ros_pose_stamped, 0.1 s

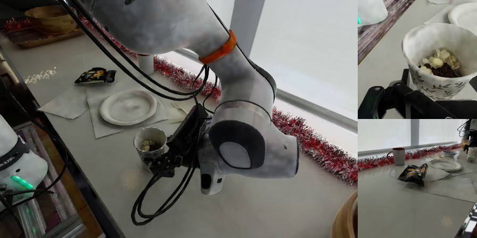R 312 -253 69, -32 83 -46, 93 36 0, 83. Camera 132 -534 494, 52 53 -68, 73 -68 3
pose: {position: {x: 0.3121, y: -0.2526, z: 0.0688}, orientation: {x: -0.486, y: -0.705, z: -0.293, w: 0.427}}
gripper: {position: 0.0827}

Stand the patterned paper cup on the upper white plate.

pose: {position: {x: 0.3081, y: -0.2502, z: 0.0752}, orientation: {x: -0.486, y: -0.703, z: -0.293, w: 0.428}}
gripper: {position: 0.0823}
